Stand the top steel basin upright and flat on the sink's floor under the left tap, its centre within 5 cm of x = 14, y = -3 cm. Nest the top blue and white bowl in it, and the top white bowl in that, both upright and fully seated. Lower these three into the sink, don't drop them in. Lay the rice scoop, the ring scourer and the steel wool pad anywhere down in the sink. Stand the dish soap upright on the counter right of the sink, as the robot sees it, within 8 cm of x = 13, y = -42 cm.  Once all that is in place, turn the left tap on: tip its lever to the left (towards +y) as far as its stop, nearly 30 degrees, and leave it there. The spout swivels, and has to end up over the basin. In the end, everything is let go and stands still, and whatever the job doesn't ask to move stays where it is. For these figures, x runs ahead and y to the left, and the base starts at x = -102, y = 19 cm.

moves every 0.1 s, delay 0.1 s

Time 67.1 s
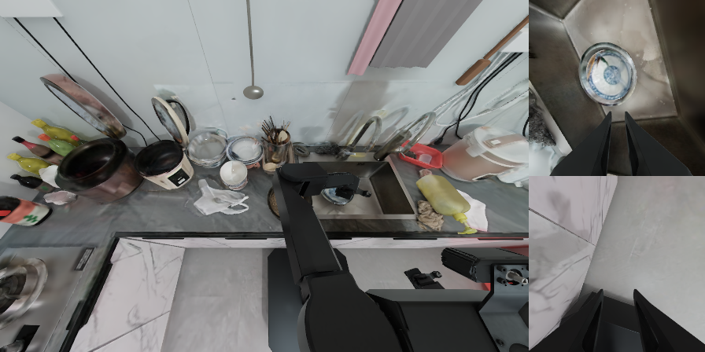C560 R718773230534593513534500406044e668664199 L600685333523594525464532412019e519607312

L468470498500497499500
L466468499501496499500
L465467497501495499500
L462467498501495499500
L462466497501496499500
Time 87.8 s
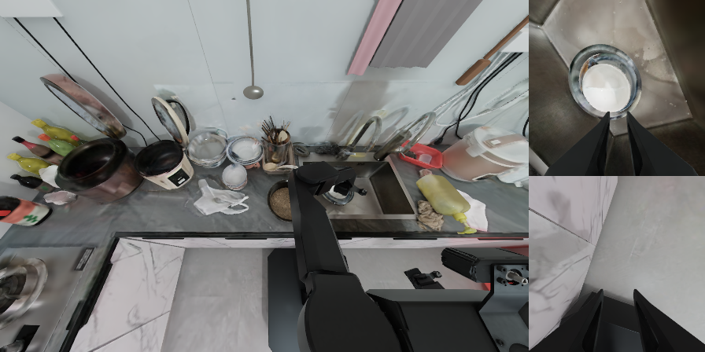C560 R718773230534593513534500406044e668664199 L606698339522597513451522416025e535611312

L478462504501497501505
L469467503501496502505
L462471502501496504500
L457473502502495504500
L456472502502494504500
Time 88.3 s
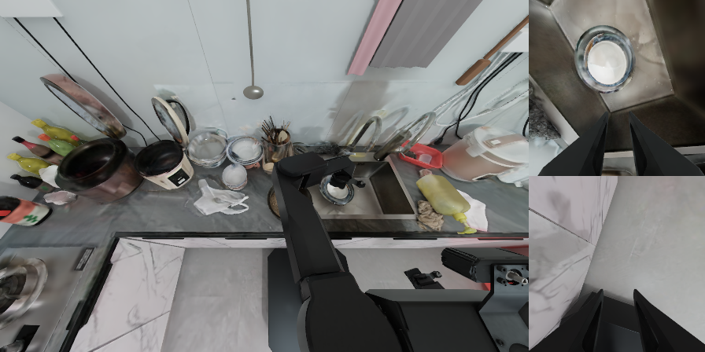C560 R718773230534593513534500406044e668664199 L591679341514598516457521412030e518601314

L459476501501495504505
L465480503501496503505
L470483502501496503500
L467486505501496504500
L465487508501495503500
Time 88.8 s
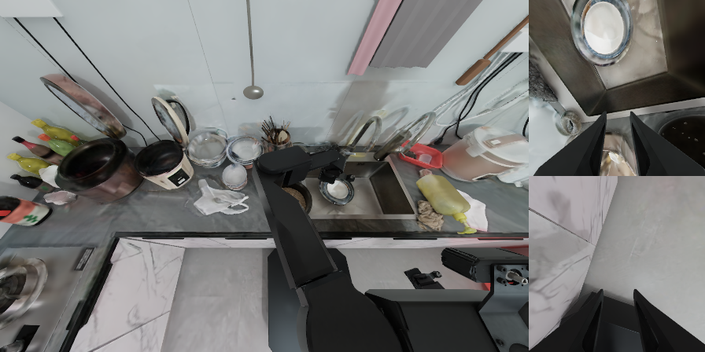C560 R718773230534593513534500406044e668664199 L572668343505598520462521410034e503593312

L464489510501494504500
L463492510500494504500
L464494511500495504500
L462495513501494505500
L460496515501493505500
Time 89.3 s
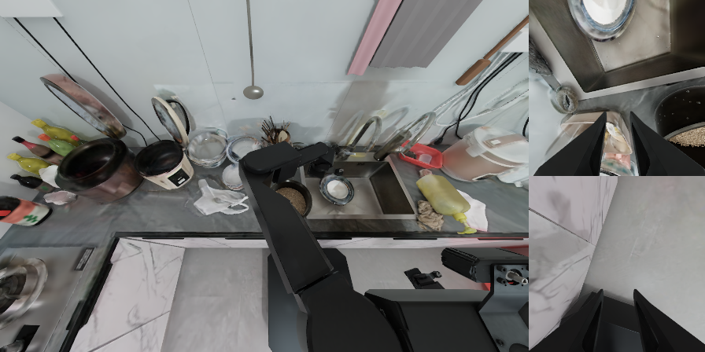C560 R718773230534593513534500406044e668664199 L557663348497597523467520408034e494587309

L460497516501493505500
L459497517501493505500
L462500517501494504500
L465503518502494503500
L471505514501495503500
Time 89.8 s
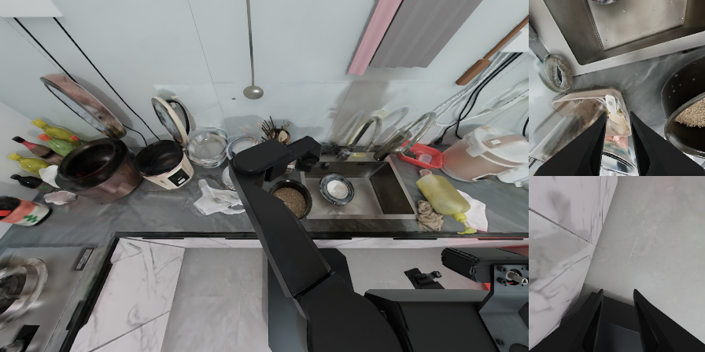C560 R718773230534593513534500406044e668664199 L541661355488596524472520406034e489584306

L477505510500496503500
L483507508500497502500
L486509508
L487510506
L488512504
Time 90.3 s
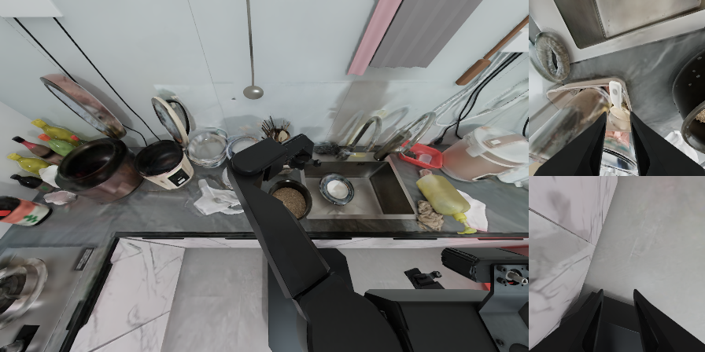C560 R718773230534593513534500406044e668664199 L534663360485596525475521406034e488584306

L490512503
L491513502
L492514501
L493515500
L494515497
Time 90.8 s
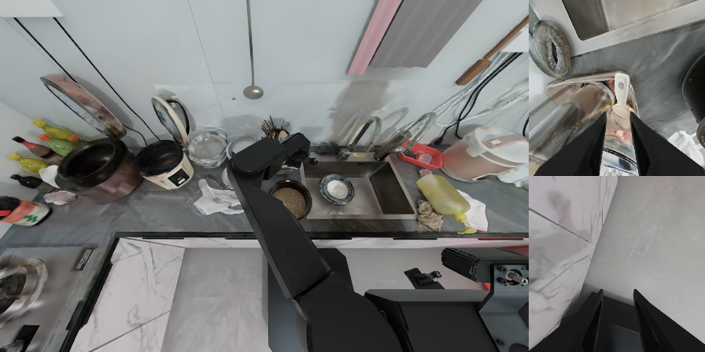C560 R718773230534593513534500406044e668664199 L531663363485595526475522406034e488584306

L496513496
L497512495
L497512496
L497511496
L497511495
L498509496
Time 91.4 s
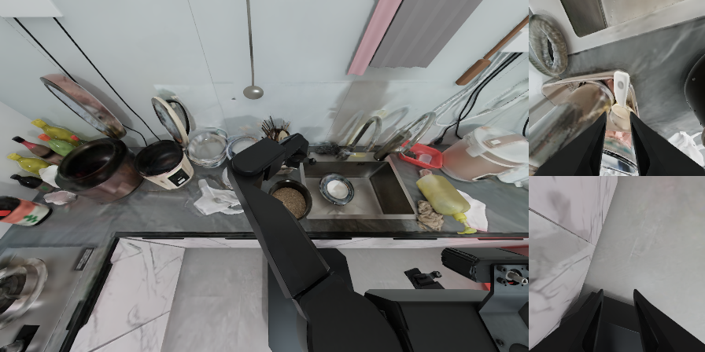C560 R718773230534593513534500406044e668664199 L530665363485595526476522405034e488585306

L499505498
hold
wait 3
L500505501
L500509503
L500516504
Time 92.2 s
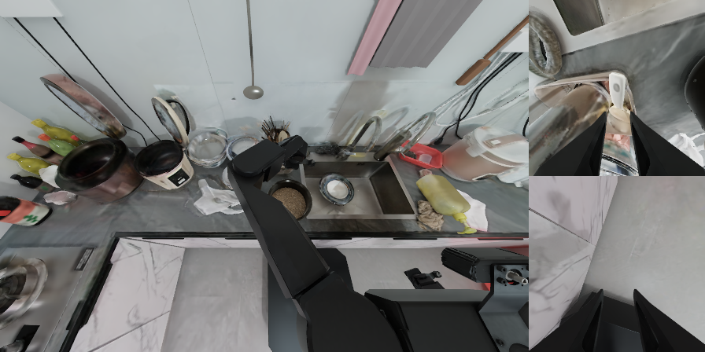C560 R718773230534593513534500406044e668664199 L529668362484596525476521405034e488586306

L503520505500501500500
L505518503
L504513502
L503508501
L504506499
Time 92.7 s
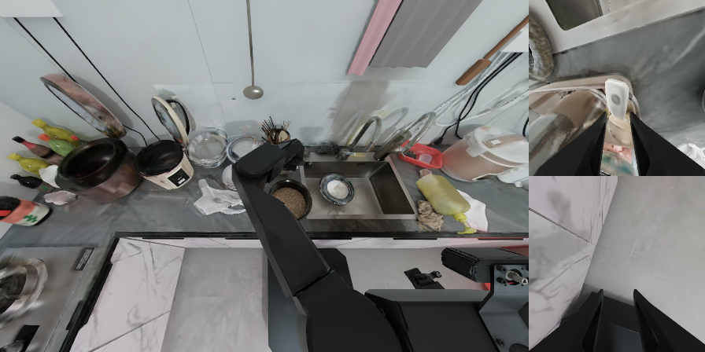C560 R718773230534593513534500406044e668664199 L528674365484595525476521405034e490590307

L505504498499501499490
L506503498499502499490
L504502499500501500494
L504501500
L505501499
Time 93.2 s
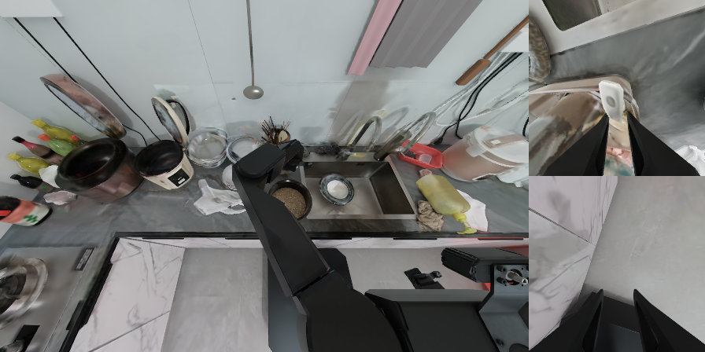C560 R718773230534593513534500406044e668664199 L528675365485596525476521405026e490590307

L505501499
L505501499500501500489
L504501499500501500489
L503501499499501500490
L502501499
L502501499
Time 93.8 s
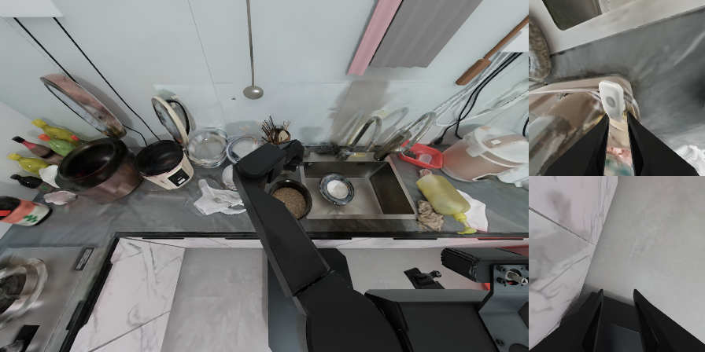C560 R718773231534593513534500406044e668664199 L528675365484596525476521405026e490591307

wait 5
L500499499
L501497499
L501488499
L501479498
L503467498
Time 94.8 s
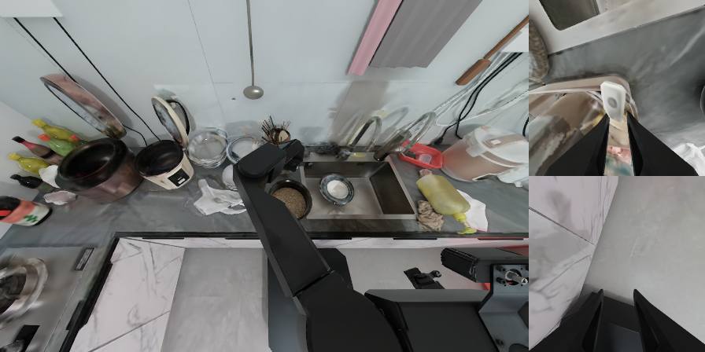C560 R718773231534593513534500406044e668664199 L528675363483596523476519405025e490590307

L502456499503500499490
L499448503504499499490
L493447503504498499490
L491462506504498499490
L492477506504498499490
